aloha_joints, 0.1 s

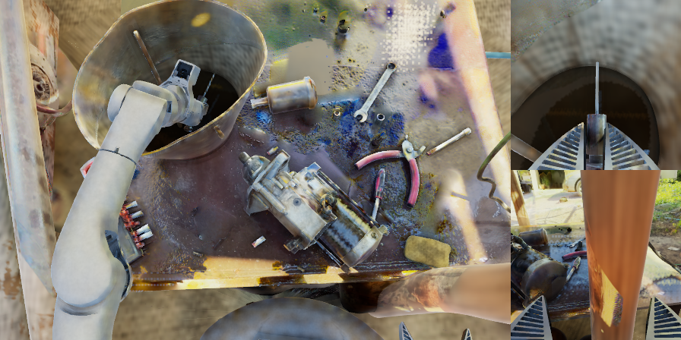R joints -142 4 7 -161 6 1 7, 288 -251 143, 94 2 -35, 1 -100 -3, 119. L joints -38 36 87 -47 -75 61 -10, 766 314 115, 47 -8 -88, -27 -96 -6, 22. Camera 257 89 1132, 32 6 -94, 11 -99 -2
[-0.672, 0.627, 1.525, -0.812, -1.313, 1.066, -0.182, 0.18, -2.483, 0.076, 0.122, -2.802, 0.112, 0.018, 0.129, 0.99]

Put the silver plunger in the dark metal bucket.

[-0.631, 0.587, 1.504, -0.753, -1.339, 1.044, -0.125, 0.00, -2.483, 0.076, 0.122, -2.802, 0.112, 0.018, 0.129, 0.99]
